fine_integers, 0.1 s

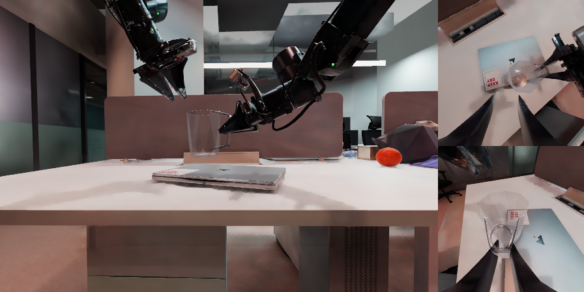R 401 -17 131, 34 85 -40, 92 -38 -2, 18. L 408 96 213, 47 -38 -80, -63 -78 0, 41. Camera -41 -7 105, 100 2 -2, 2 -100 -1
40052,-1685,13139,-18469,-12093,-11868,1829,40817,9626,21312,26311,-9371,8849,4050

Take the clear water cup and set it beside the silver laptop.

39773,-1412,13485,-18171,-12254,-11836,0,40625,9479,21506,26239,-9462,8851,3976
